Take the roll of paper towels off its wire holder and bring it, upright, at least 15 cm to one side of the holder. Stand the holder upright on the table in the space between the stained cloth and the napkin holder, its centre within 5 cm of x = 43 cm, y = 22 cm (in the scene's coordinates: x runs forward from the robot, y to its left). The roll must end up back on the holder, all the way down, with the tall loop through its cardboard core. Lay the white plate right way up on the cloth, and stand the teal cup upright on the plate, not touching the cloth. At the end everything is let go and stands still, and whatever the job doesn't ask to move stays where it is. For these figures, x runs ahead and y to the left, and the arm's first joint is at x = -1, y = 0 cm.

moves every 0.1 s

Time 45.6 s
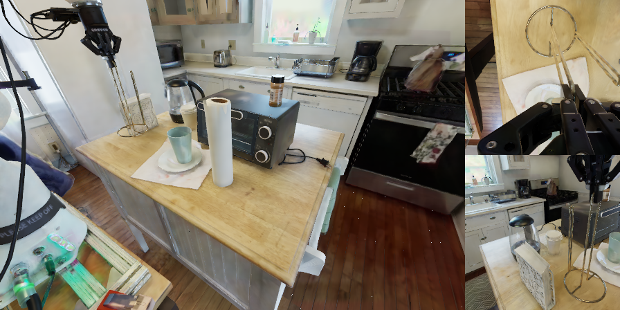C535 R387532435512599490551502586006e360451324

R507562506501503497494
R507548504501503496494
R507538504501503496494
R507525504502503496494
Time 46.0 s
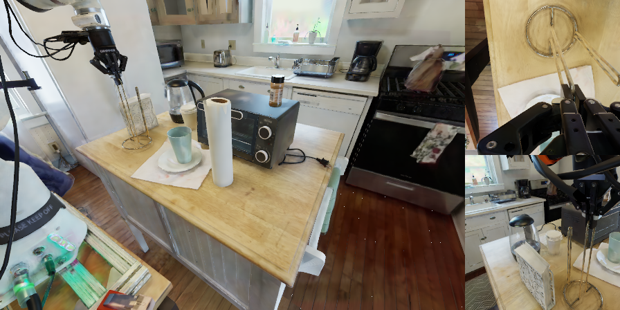C535 R388545435512599489551503586006e363451326

R506515505502503497494
R506509505502503496494
R506506505502503496494
R506506504501503496494
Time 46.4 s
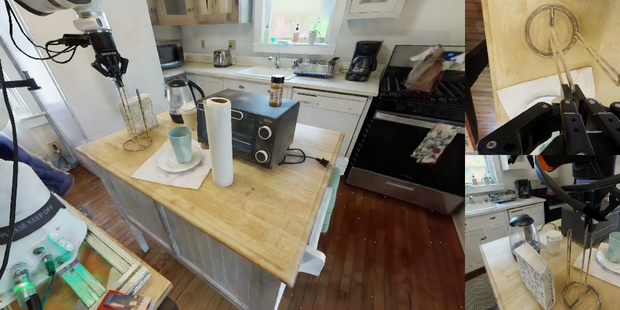C535 R388547435512599490551502586006e364450326

R506506504501503496494
R505506503501503497538
R503504502501502499538
R502502501501501499536
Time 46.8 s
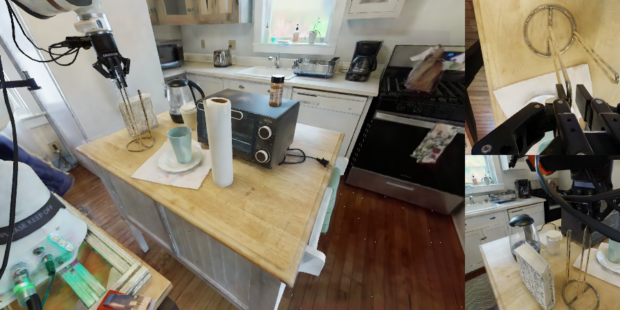C535 R389548436515599491553500584023e364450327

R501502499500500500526
R500502498500500500516
R500502498499500500507
hold
